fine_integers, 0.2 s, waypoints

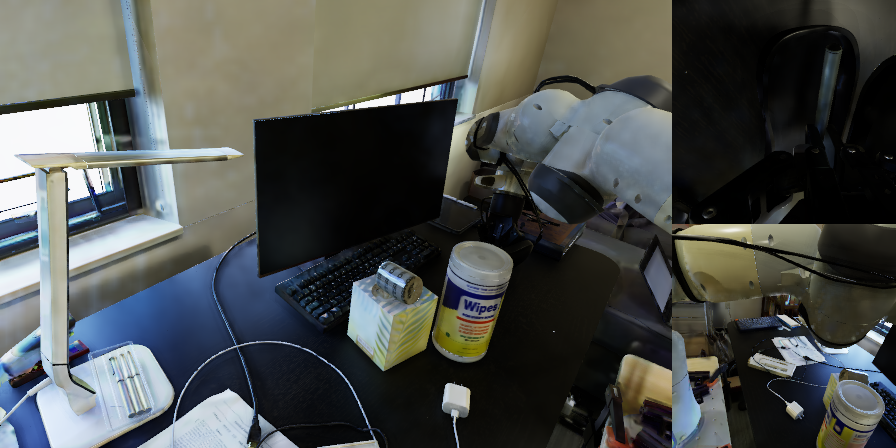R 439 -462 40, -11 44 -89, -87 40 30, 8. Camera 235 516 616, 50 -72 -48, -80 -60 7
43863,-46193,4037,-15129,25042,6663,825

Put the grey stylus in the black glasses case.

44384,-46882,2990,-15425,24988,6308,1840
